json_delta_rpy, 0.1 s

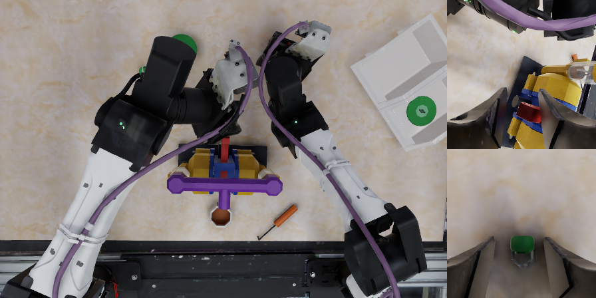R 549 -135 23, 84 -19 -51, -29 -95 -13, 58. L 388 -11 174, -1 -80 -60, -81 -34 48, 38. Camera 401 23 783, -11 -3 -99, 0 -100 3

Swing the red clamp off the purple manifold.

{"left": {"position": {"x": 1.3, "y": 0.1, "z": -2.7}, "rotation": {"roll": 0.1, "pitch": 0.9, "yaw": -0.1}}}
